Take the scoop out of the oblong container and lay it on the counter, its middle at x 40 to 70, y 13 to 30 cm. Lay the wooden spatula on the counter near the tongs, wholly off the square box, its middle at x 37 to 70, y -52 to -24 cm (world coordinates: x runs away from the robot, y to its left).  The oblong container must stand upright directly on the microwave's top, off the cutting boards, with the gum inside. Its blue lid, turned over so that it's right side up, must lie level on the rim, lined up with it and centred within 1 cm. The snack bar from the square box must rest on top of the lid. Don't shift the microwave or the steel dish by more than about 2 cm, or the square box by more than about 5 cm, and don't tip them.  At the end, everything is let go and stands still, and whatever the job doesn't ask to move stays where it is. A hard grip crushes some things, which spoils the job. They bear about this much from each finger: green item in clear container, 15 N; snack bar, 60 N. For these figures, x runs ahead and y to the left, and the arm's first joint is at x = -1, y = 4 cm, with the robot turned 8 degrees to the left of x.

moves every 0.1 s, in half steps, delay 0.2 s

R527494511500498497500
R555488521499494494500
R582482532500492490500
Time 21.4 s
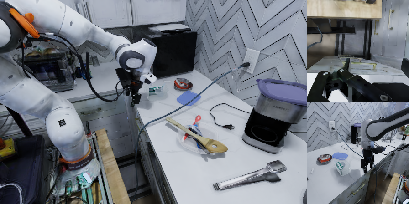C534 R460620425461592506461478589088e400511353

R601478537499490489500
R611478538499488489500
R614480537498488490500
R615482536498488490500
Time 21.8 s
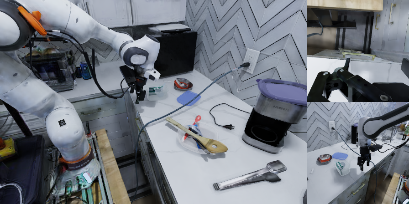C534 R470617430466594506457479588088e404511356

R615482536498488490500
R615482536498488490500
R615482536498488490500
R615484536498488490500
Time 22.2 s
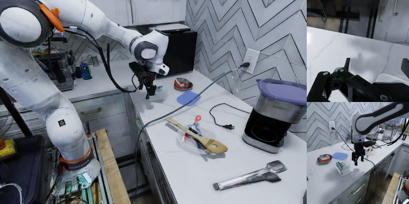C534 R483615436470595504452481586088e413511363

R613486535498488490500
R613490535498488490500
R613494535498486490500
R612496536498486490500
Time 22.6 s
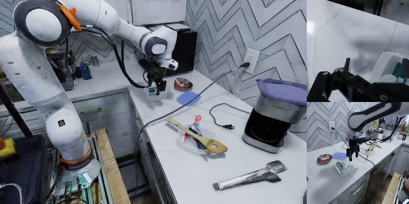C534 R497613441475597504447483583088e422512369

R612500536498488490500
R614504537497488487500
R612506536497488487500
R614510537499488489500
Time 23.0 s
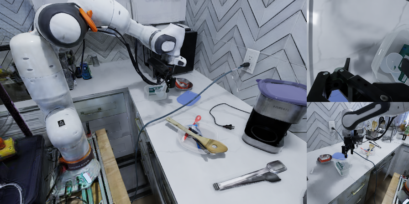C534 R511613446480598502442486581088e431515375

R614512537499488489500
R615516536499488489500
R616520537497488487500
R616522537497488487500
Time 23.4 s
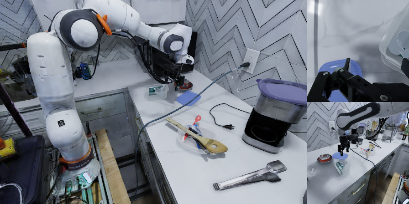C534 R524615451484599502438489578088e440520380

R615524539499488489500
R615524539499488489500
R618526538500488487500
R612524536500488487500
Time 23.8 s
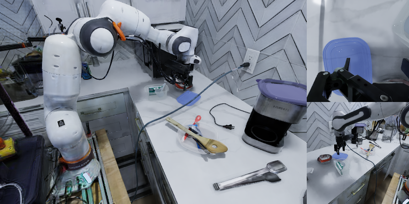C534 R537619456489599501434492575088e448526386

R590518529499490489500
R580514526498492490500
R572508522499492492500
R566506520499492492500
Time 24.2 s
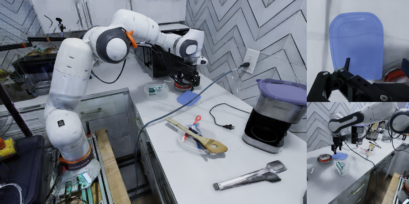C534 R549623461493600501431495572088e456533391

R560504515498494493500
R551504510497494495500
R543502507497494495500
R537500504497494497500
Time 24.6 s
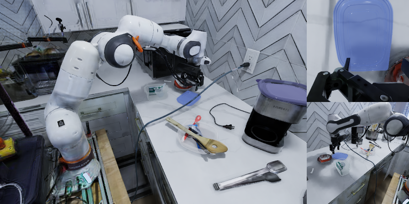C534 R555624464497600501429497571088e460538393

R534500502497496497500
R533498501497496497500
R531500499497496497500
R525498497496496499500
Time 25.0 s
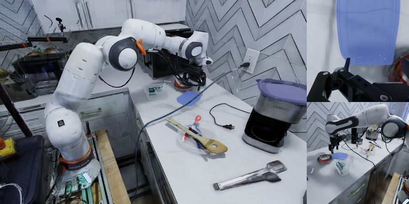C534 R559626465498600502428497570088e462541395

R519496495496496499500
R516494493
R512494492
R510492490
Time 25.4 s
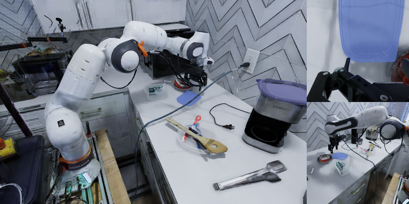C534 R561626466499600502428498569088e463543396

R510492490
R511494493
R508498496
R504500498
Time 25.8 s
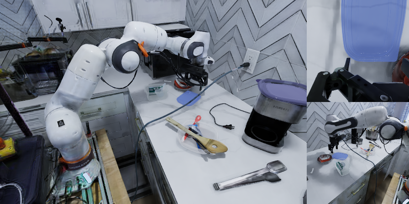C534 R561625465499600500427499569088e464544396

hold
hold
hold
hold
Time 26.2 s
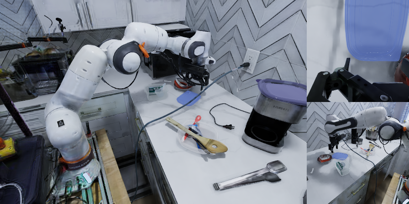C534 R562625465499600500427499568088e464545396

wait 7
R508502512504500495460
R520504523509502492460
R532506534513502487460
R540510540515504484467
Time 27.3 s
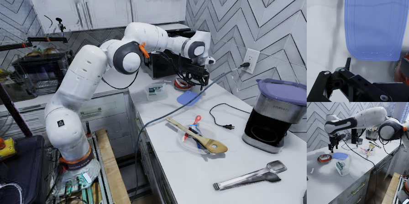C534 R563625466500600500427499568075e464545396

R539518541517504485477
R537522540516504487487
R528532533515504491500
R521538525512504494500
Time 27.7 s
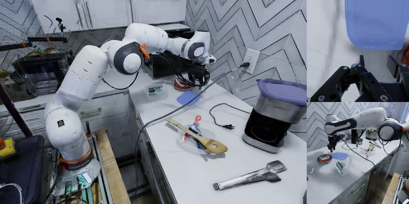C534 R568625470507600506427501568042e465546396

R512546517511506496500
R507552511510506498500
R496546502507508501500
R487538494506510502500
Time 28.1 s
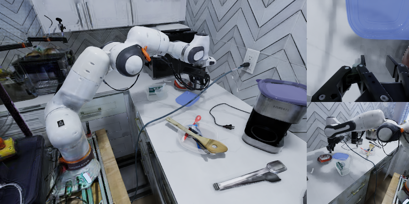C534 R570631472510599508427501568042e466548397

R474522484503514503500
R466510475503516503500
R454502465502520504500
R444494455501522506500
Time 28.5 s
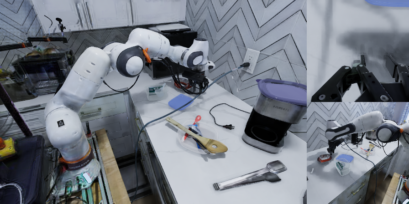C534 R568636471508599507428501570042e466547397

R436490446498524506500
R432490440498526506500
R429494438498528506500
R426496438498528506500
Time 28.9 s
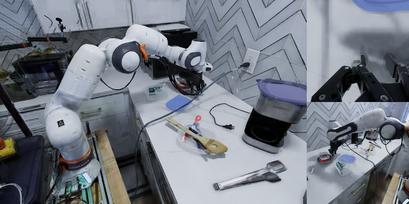C534 R562636466505600505434500575042e462542395

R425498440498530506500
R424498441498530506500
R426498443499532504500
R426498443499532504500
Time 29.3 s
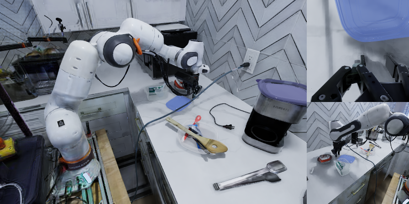C534 R554636459501600501443500582042e457535392

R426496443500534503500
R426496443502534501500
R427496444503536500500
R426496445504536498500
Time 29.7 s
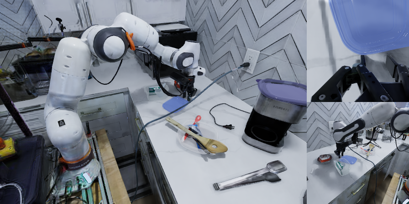C534 R545636451498600498453501589042e452529388

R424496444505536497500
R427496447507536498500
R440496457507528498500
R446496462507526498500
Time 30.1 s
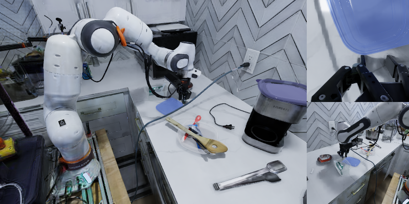C534 R537636445498600497466502594042e446524384

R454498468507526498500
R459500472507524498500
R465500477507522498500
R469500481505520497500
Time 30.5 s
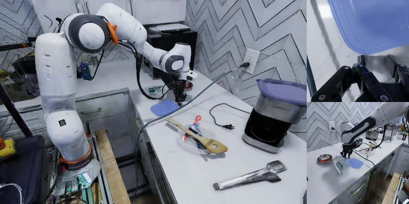C534 R531636440498600497475502597042e441520381

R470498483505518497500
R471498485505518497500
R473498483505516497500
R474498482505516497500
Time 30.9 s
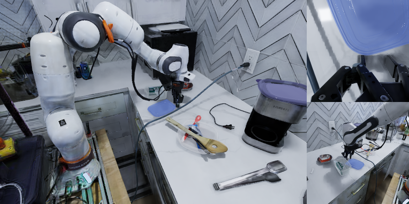C534 R528636438498600498480502598042e439519379

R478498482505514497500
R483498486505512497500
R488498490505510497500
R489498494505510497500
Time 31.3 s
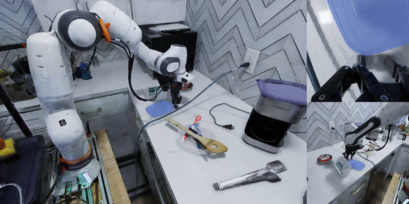C534 R526636436498600498483502599042e437518378

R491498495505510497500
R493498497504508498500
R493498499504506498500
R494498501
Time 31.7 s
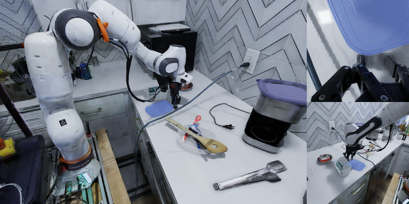C534 R526636435499600499486501599042e436517377

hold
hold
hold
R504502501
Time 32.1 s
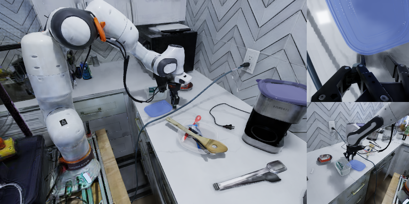C534 R525636435500600500488500599042e435517376

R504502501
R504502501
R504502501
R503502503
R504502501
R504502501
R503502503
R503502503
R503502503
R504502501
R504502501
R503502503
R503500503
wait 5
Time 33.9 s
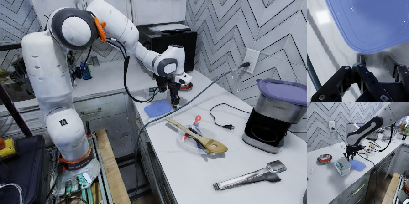C534 R525636436500600500488500599042e435517377

hold
R495500491499494502474
R491498482500488503474
R487498474500484503477
R482496465500482503488
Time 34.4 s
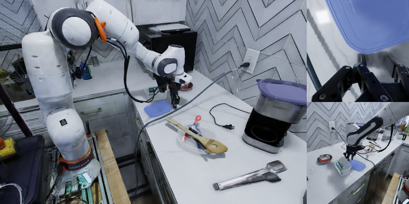C534 R525636436500600500486500599029e435517377

R475496457500482503500
R468494451502480501500
R460492445502480501500
R452490441502482501500
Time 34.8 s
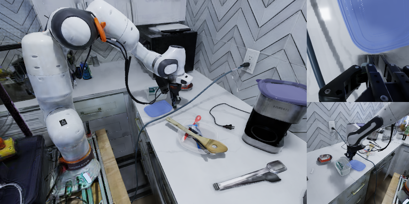C534 R525636433499600500477500597017e434516376

R447490442502486501500
R444490445501488498500
R442492448501492498500
R442492451503494497500
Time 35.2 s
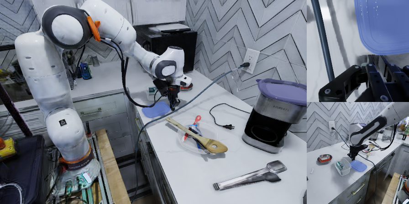C534 R521636427498600499470500595017e431515372

R443492449503494497500
R445492451501494496500
R457492458501494496500
R460492460501492496500
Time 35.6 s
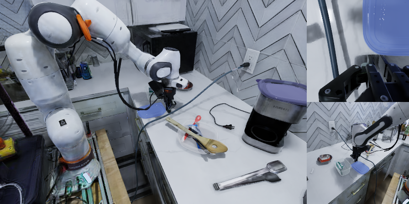C534 R514636423497600500467499595017e426513369

R467494461501490496500
R470494461501488496500
R473496463501490496500
R476496466499488494500
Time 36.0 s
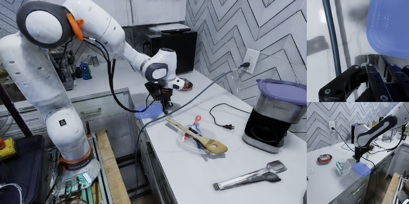C534 R510636420497600500464499593017e423512366

R478496464499486494500
R478496464499484494500
R479496462499484494500
R484496466499488494500
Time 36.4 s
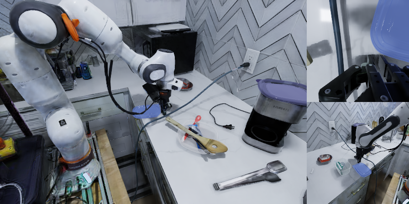C534 R508636418497600500459498591017e421511364

R487494472499492494500
R490494477499494494500
R492496478499496494500
R492496478
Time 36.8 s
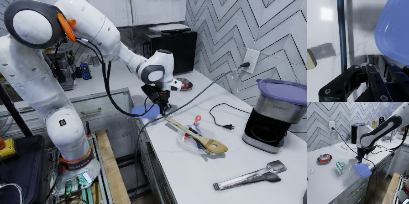C534 R507636417497600500456498590017e419511363

R492496478
R492496481
R493494487
R495496493
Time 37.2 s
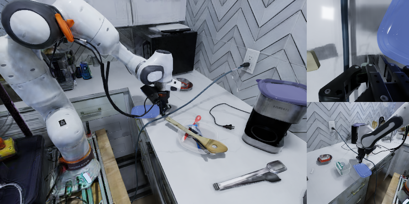C534 R507636415499600500455499589017e418511362

hold
hold
R503502503
R503504503
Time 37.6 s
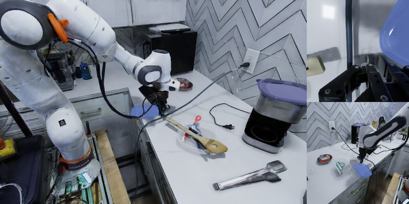C534 R506635414500600500454499589017e416511360

R503504503
R503504503
R503504503
R503504503
R503504503
R503502503
R505502504
R505500504
R505500504
R503498503
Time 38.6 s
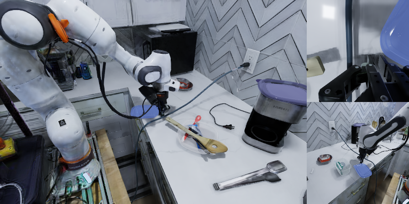C534 R506636414499600500454500589017e416511361

R503498503
hold
hold
hold
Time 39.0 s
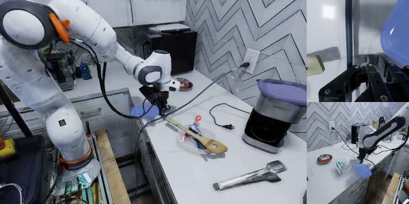C534 R506636414500600500454500589017e417511361

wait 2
R505470504
R509442508
R507422516499490502500
R501410524497482500500
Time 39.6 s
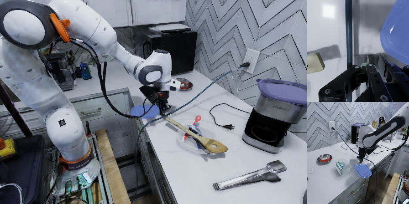C534 R508634415500600500454500589017e417511361

R490410535497466497500
R479416545497456495500
R473422550497450495500
R471426551494448495500
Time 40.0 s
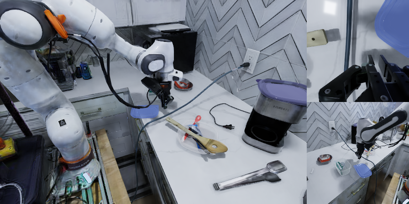C534 R510622420501600500444501583017e415511360

R471432551494446495500
R473438553494446495500
R475448554495446493540
R476456555495446493540
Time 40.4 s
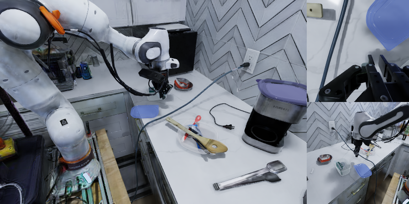C534 R507613429505600499424505565017e413511359

R478466556494446495540
R480472561494446495532
R483482563492446494523
R486492568492446494513
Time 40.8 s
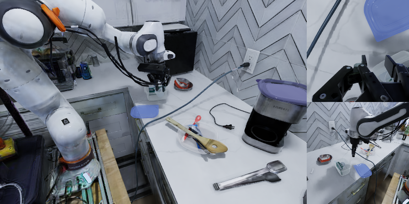C534 R505608438509600500410509543047e412511360

R489500571492446494500
R491506575494446495500
R497510574495448493500
R499514568496454492500
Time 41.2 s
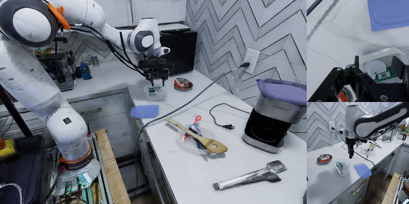C534 R502607448512599499402512517061e414511363

R502512555498464493500
R500518541498474496500
R502520530500480497500
R502520522500486497500
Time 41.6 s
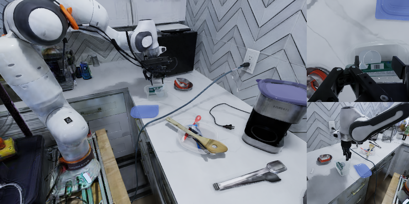C534 R501609456515599500401515498061e417511366

R501518518500488497500
R499516517501490496500
R498516519501492496500
R496516517501492496500
